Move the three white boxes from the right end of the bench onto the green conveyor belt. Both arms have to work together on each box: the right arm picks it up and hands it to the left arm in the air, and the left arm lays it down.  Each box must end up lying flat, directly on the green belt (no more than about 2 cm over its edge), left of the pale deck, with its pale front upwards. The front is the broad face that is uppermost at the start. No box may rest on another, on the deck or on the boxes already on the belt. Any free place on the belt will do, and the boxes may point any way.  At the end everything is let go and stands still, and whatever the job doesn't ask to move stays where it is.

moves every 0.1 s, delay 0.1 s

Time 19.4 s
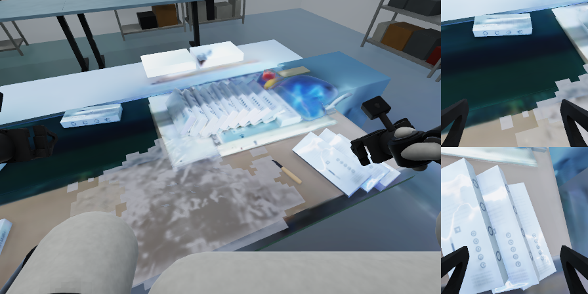C545 R598605357511570571588460525089e615578248 L389588343487556582599500515089e425585233

R482521495498490494500e503495497
R483518496499490493500e502496497
R480520493498490495500
R486513495499493497500
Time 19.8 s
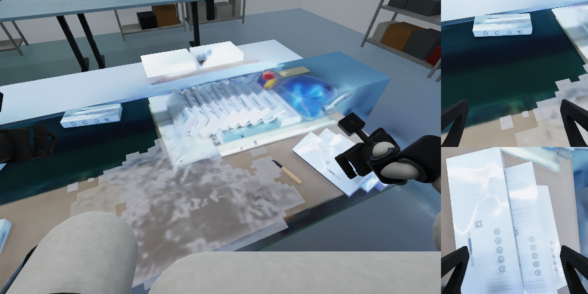C545 R590615355507571570579453539089e617575248 L389588343487556582599500515089e425585233

R490509496499495497500
R491508496499495497500
R492505497500496498500
R494503498501497498500
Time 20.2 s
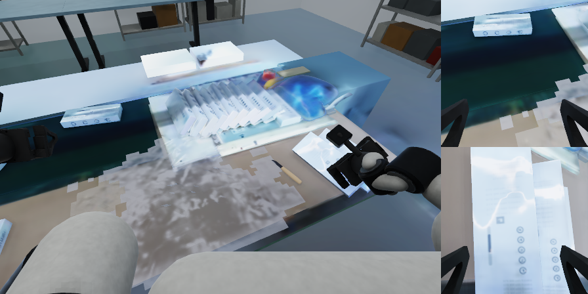C545 R587619354505571570575451544089e618573248 L389588343487556582599500515089e425585233

R495504497500497498500
R496503497500497498500
R496503498500498498500
R495504497500498498500
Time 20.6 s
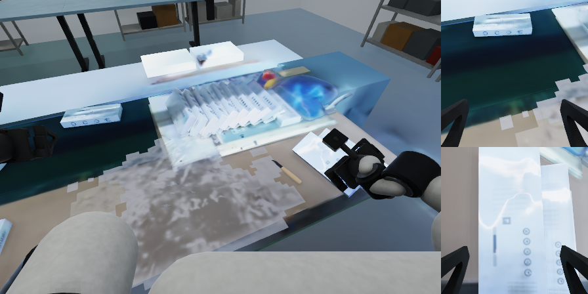C545 R584622352504572570572449547089e619571248 L389588343487556582599500515089e425585233

R497501499
R499497502
R500496502
R500495502
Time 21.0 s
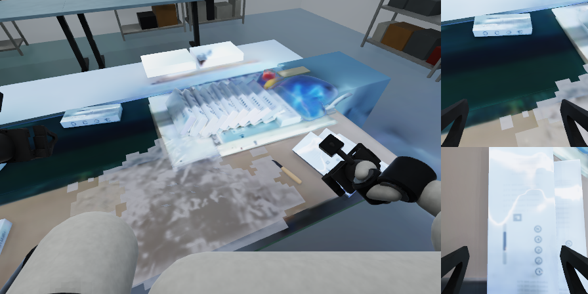C545 R584623351505572569571449548089e619571248 L389588343487556582599500515089e425585233

R499496502
R499496502
R500496502
R500498501
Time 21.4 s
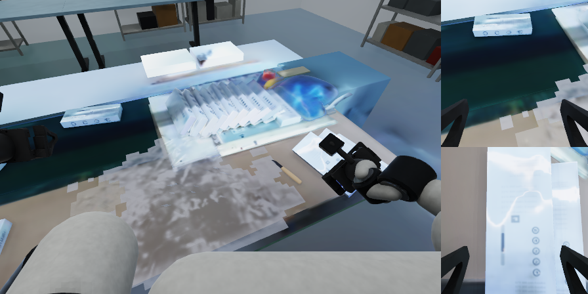C545 R584622352505571570571448548089e619571249 L389588343487556582599500515089e425585233

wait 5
R498504506504499495500
R496509513508499491500
R499510517509500490500
R500506520509501490500e483524506
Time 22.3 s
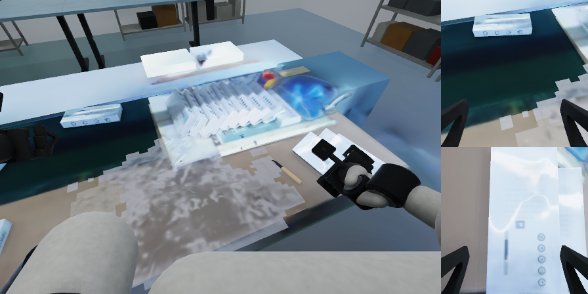C545 R582626354509566574565439546089e617573250 L389588343487556582599500515089e425585233

R503506515505501495500e485522500
R503512507
R505509502
R505504501
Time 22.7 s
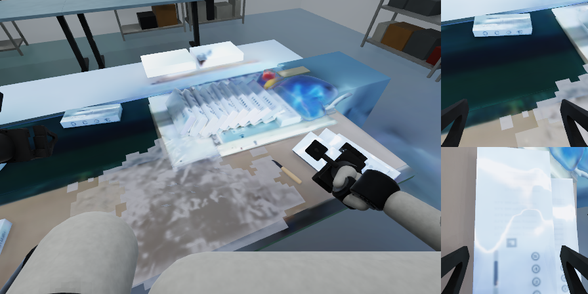C545 R583628360514560579561432541089e613579252 L389588343487556582599500515089e425585233

R502500501e496507494
R504498502e495507494
R503500500
R502499500498500502500
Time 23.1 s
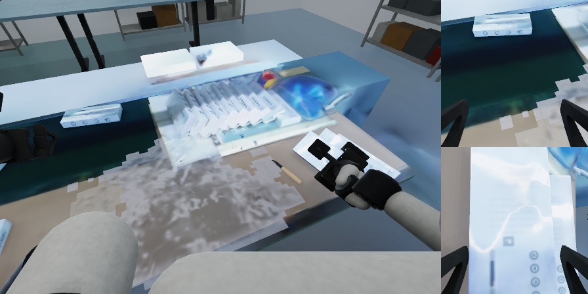C545 R585628361514560579561432541089e612580251 L389588343487556582599500515089e425585233

R504500501496500505500
R504501501494500507500
R504502502494500509500
R504504502493500510500
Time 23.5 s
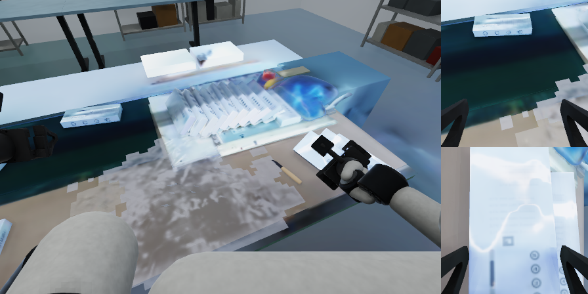C545 R586628361509565576566439544089e613580251 L389588343487556582599500515089e425585233

R505506502493500509500
R505508501494500508500
R504505501495500506500
R503503499497500503500
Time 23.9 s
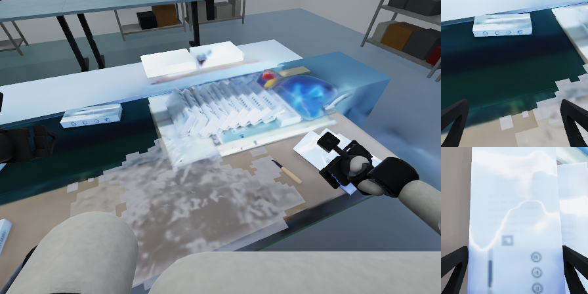C545 R587631362501571570572451549090e613579251 L389588343487556582599500515089e425585233

R502503498
R502502498
R502501499
R502501500
R502500500
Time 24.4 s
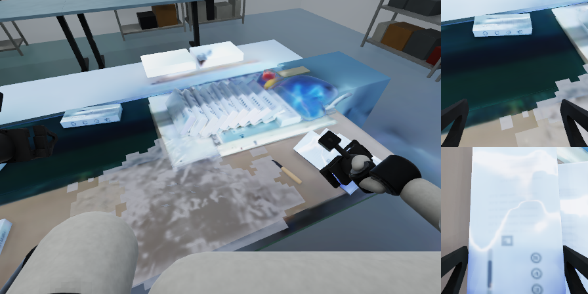C545 R587631362499572569573453550090e613579251 L389588343487556582599500515089e425585233

R502501499
hold
hold
hold
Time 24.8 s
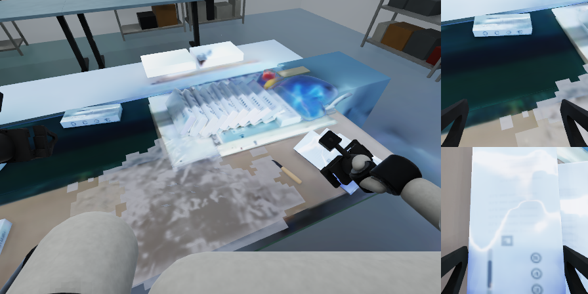C545 R587631363499572569573453550090e613579251 L389588343487556582599500515089e425585233

hold
R502502501502500496500 L508500502500502496500
R504505502505500491500 L516500504499504493500
R504505502505500490500 L527501507499507489500
R502503502505500493500 L532500508499509487500
R499499502503500497481 L533501507498510485500
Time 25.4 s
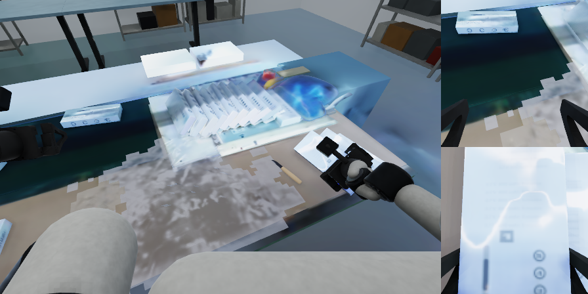C545 R590634362508569572567442547090e613580251 L398589346501558581599488507089e424585236

R497496502502500499481 L531501507498510485500
R496487501501499500483 L530502507498509486500
R495476501501499500483 L532503507498509486500
R489465503501496500483 L527502506499508487500
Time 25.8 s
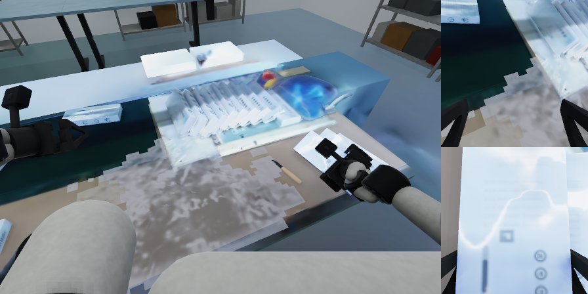C545 R590632362508568573567442547088e613578252 L411590349524558578595469494089e424584240

R484460505501493500490 L523501505499507489500e495493503
R482459505500492500490e514472511 L520501504499506490500e494492502
R478461507500489500490e514468514 L519502505498506492500
R475463508500487500490 L520503505498506491500
